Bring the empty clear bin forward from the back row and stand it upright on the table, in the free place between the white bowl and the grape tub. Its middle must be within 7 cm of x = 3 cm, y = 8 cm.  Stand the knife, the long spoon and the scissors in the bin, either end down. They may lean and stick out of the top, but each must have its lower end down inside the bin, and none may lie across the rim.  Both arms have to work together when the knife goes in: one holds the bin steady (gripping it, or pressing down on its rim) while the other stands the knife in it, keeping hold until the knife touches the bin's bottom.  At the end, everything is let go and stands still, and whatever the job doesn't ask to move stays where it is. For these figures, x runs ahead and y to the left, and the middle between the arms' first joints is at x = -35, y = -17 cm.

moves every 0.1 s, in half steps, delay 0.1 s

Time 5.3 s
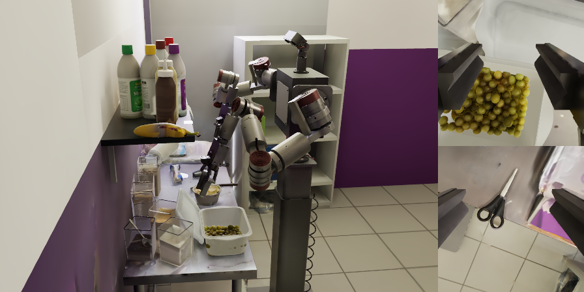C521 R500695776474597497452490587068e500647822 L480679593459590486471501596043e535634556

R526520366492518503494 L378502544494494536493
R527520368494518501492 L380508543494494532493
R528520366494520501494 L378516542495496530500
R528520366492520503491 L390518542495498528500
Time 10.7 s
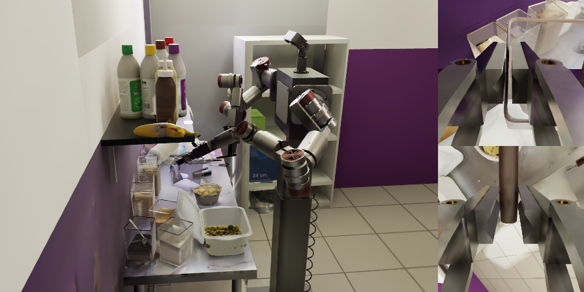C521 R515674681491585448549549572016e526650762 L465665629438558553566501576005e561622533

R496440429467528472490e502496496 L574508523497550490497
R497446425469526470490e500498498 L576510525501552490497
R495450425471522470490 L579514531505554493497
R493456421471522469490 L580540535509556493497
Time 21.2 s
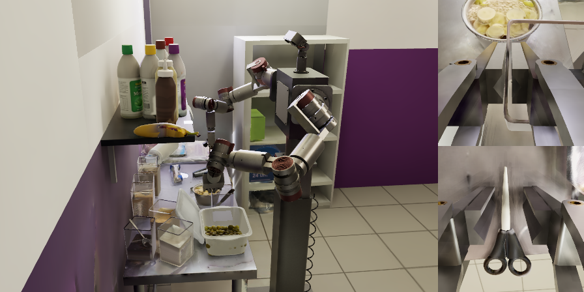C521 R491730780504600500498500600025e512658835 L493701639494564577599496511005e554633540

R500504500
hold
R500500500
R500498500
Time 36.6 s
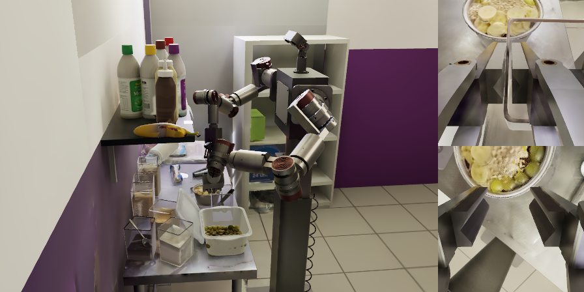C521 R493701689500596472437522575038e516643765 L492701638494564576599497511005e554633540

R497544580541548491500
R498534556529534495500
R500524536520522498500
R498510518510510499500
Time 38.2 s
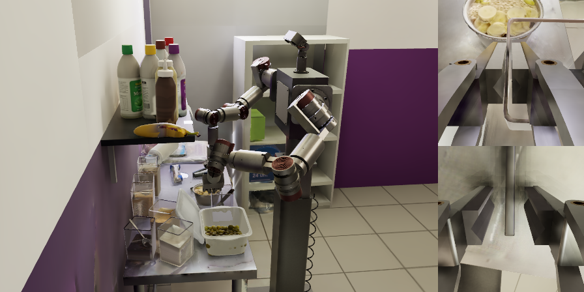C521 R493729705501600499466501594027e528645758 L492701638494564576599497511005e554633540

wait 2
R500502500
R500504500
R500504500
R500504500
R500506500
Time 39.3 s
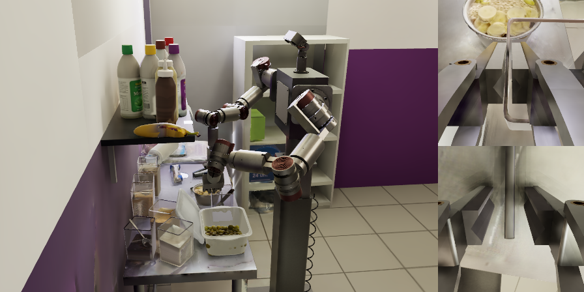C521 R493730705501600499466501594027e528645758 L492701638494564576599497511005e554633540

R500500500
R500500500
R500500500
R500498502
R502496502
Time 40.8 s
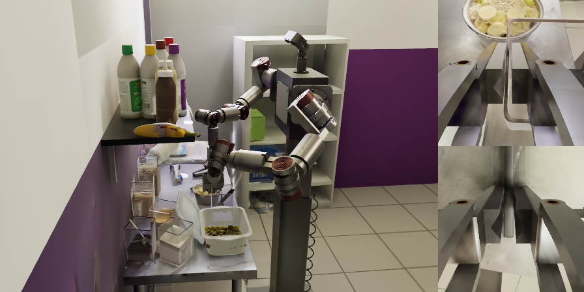C521 R494730705501600499466501594008e528646758 L492701638494564576599497511005e554633540

R500500500500500500492
R500498500500500500492
R500474500
R500452500
R501416494496504500492
R501390488494508499492
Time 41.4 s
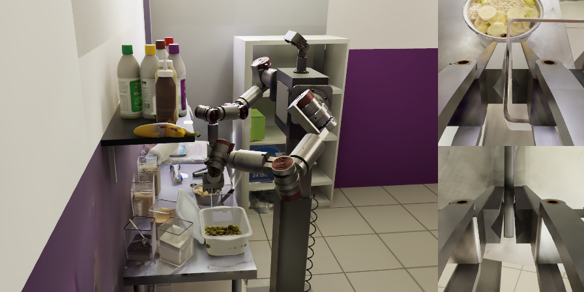C521 R493723706501600499467501594008e528645758 L492701638494564576599497511005e554633540

R502388466482528498492
R504394444468544496492
R511414437463552492492e497512510
R514432433459556485492e502522514
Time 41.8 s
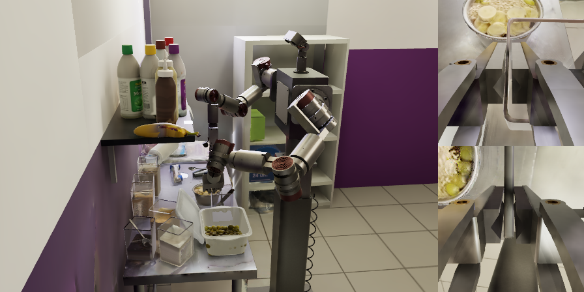C521 R495697694501598478498522598008e527643757 L492701638494564576599497511005e554633540

R510436433458554479492
R512436429459554475492
R514434427459554471492
R516434427460550467492
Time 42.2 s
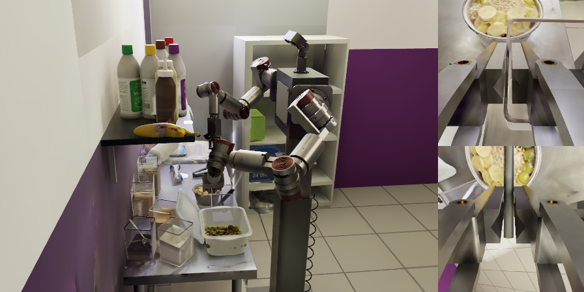C521 R497685682502588453538543582008e529646758 L492701638494564576599497511005e554633540

R514440427460546463492
R515442423460544461492
R516448415459542455492
R516456411461538453492
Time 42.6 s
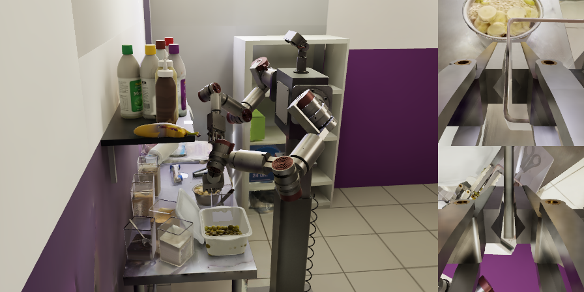C521 R499672665503569427576546547008e533651760 L492701638494564576599497511005e554633540

R519466404462534449492
R520472396460530449492
R518482399465526452492
R519494406471518454492
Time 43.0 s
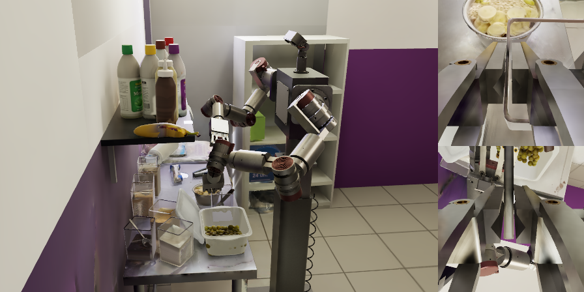C521 R503664644503543410597521514008e538657762 L492701638494564576599497511005e554633540

R514498431479512469492
R509500455486508480492
R505500478493502491492
R500500496
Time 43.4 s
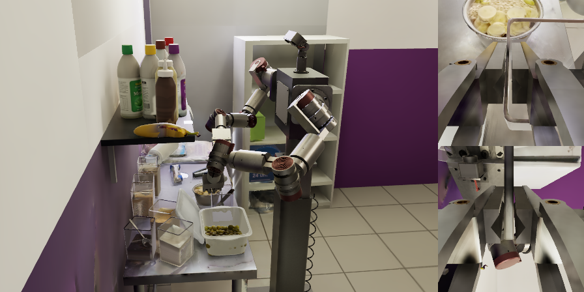C521 R506664631503530405600501504008e540658763 L492701638494564576599497511005e554633540

hold
hold
hold
R500524502
R502550504
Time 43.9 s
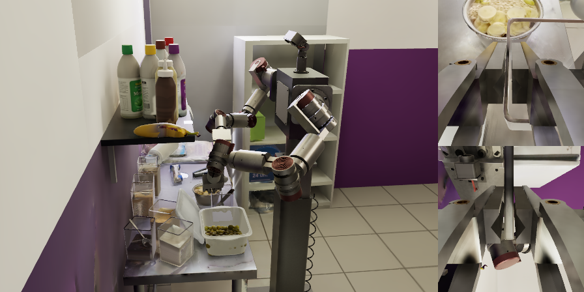C521 R506665630504529404600502505008e540659764 L492701638494564576599497511005e554633540

R503590512
R500616518500502496492e504534537
R500610514501502494492e496526532
R493592507
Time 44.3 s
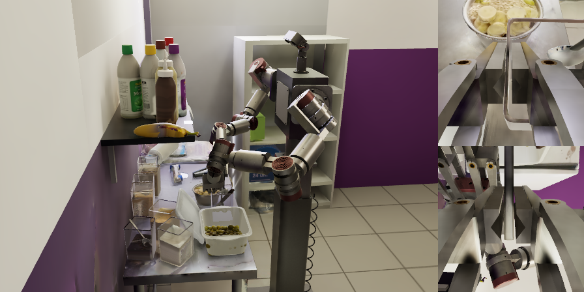C521 R506682632504529404600501504008e542663767 L492701638494564576599497511005e554633540

R496562500
R500542498
R500518498
hold
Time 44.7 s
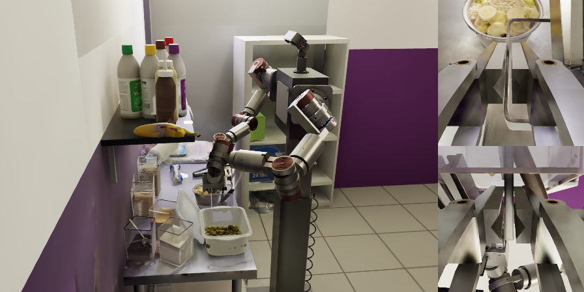C521 R506695633504530405600501504008e542664768 L492701638494564576599497511005e554633540

hold
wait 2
R500500500500500500514
R500500502500500500514
R500500502500500500511 L498500500500500500514
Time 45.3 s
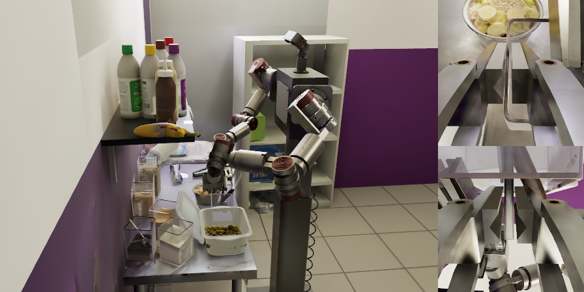C521 R506695633504529405600501504014e542664768 L492701638494564576599497511005e554633540

L500500500500500500514
R500490518 L500500500500500500511
R498480538e493530543
R496470568e490542569 L502478482
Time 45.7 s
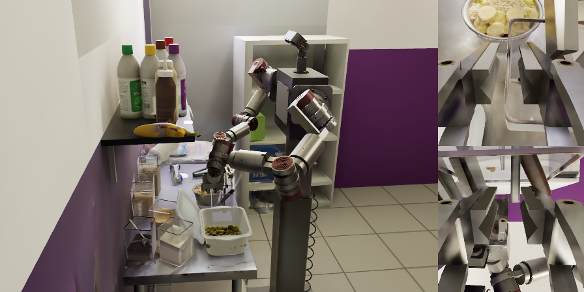C521 R505692635503528404600500504020e542665770 L492701638494564576599497511017e554633540

R494460590 L504458464
R493466592 L503436442
R494472584 L502420430
R495482560 L500434446
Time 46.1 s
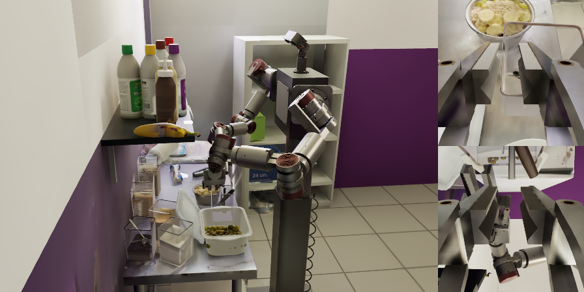C521 R505683651504528404600500504020e541673783 L494692630495565576599495510017e557629537

R495490540 L498454464
R498496520e490504521 L498478482
R499500508e490502513 L499494494
hold
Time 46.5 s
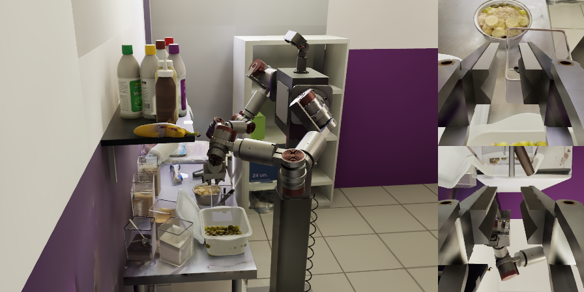C521 R505681658504529404600500504020e540675790 L494684624495565576599496510017e559624534

hold
hold
hold
hold
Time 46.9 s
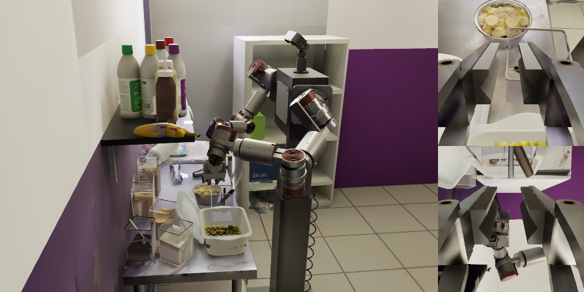C521 R505681658504529404600500504020e540675790 L494684624494565576599496511017e559624534

hold
hold
hold
hold
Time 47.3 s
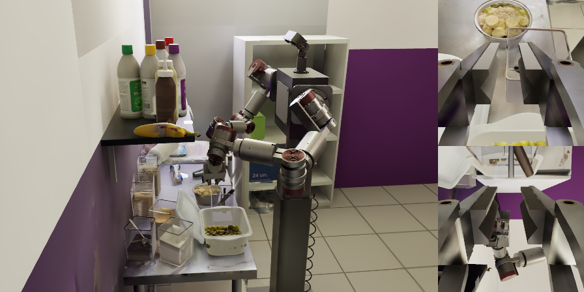C521 R505681658504529404600500504020e540675790 L494684624494565576599496511017e559624534

hold
hold
hold
hold
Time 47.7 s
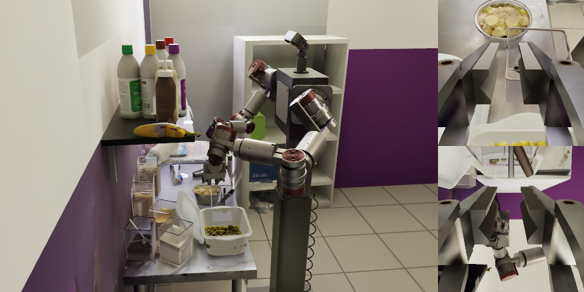C521 R505681658504529404600500504020e540675790 L494684624494565576599496511017e559624534

done
